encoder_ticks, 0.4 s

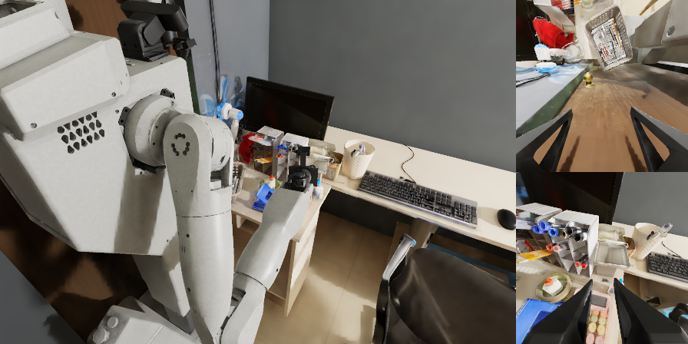R joints 29 -19 -15 132 -12 -36 17, 450 -310 171, 90 20 -39, 25 -96 10, 32. L joints 2 190 -5 -125 97 -10 58, 393 213 489, -1 -3 -100, -100 1 1, 89. Camera -375 -568 832, 68 38 -62, 49 -87 0
2374,1829,1881,3548,1917,1639,2243,32,2070,4213,1992,622,3149,1930,2707,89

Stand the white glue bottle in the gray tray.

2385,1793,1822,3464,1856,1692,2334,32,2070,4213,1992,622,3149,1930,2707,89
